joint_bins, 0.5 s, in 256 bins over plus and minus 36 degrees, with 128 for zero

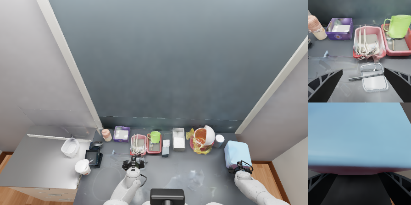R joints -41 -6 -9 -83 88 4 -19, 386 -589 59, 58 -33 -74, -16 -94 29, 74. L joints 105 -63 -70 -130 -56 49 61, 386 203 149, 69 12 -72, 9 -99 -9, 89. Camera -61 47 1329, 65 2 -76, 3 -100 1

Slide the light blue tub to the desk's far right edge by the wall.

132 113 130 149 119 130 135 208 128 128 128 128 128 128 128 255
